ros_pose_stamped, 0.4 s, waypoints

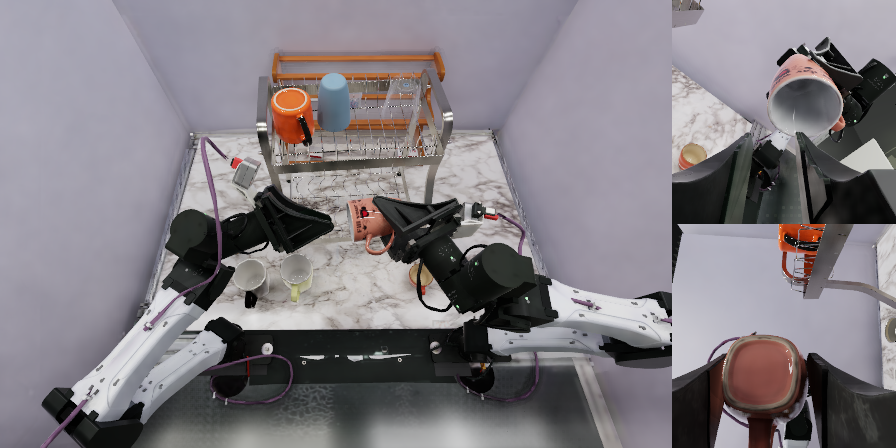R 158 -42 420, 88 47 4, 7 -4 -100, 61. L 154 60 398, 30 -92 24, -74 -7 67, 37. Camera -113 42 855, 49 -1 -87, -1 -100 0
right_pose: {position: {x: 0.1579, y: -0.0422, z: 0.4199}, orientation: {x: -0.607, y: 0.333, z: -0.392, w: 0.606}}
right_gripper: {position: 0.0612}
left_pose: {position: {x: 0.1538, y: 0.0600, z: 0.3982}, orientation: {x: 0.598, y: -0.154, z: 0.421, w: 0.665}}
left_gripper: {position: 0.0365}

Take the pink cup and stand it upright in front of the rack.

right_pose: {position: {x: 0.1578, y: -0.0420, z: 0.4206}, orientation: {x: -0.608, y: 0.331, z: -0.393, w: 0.605}}
right_gripper: {position: 0.0206}
left_pose: {position: {x: 0.1539, y: 0.0599, z: 0.3974}, orientation: {x: 0.599, y: -0.153, z: 0.419, w: 0.664}}
